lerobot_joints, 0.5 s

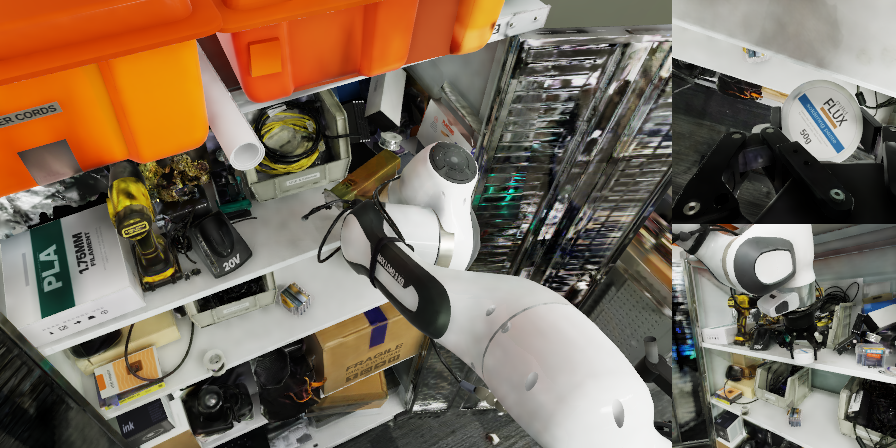R joints -18 -2 9 -119 14 138 141, 626 -73 353, 37 12 -92, 36 -93 2, 60. Camera 95 214 1150, 58 -24 -78, -37 -93 1
{"j1.pos": -18.0, "j2.pos": -1.8, "j3.pos": 8.9, "j4.pos": -119.3, "j5.pos": 14.2, "j6.pos": 138.4, "j7.pos": 140.7, "grip.pos": 69}

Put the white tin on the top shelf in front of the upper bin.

{"j1.pos": -16.9, "j2.pos": 17.1, "j3.pos": 9.1, "j4.pos": -97.5, "j5.pos": 12.8, "j6.pos": 137.1, "j7.pos": 143.2, "grip.pos": 24}
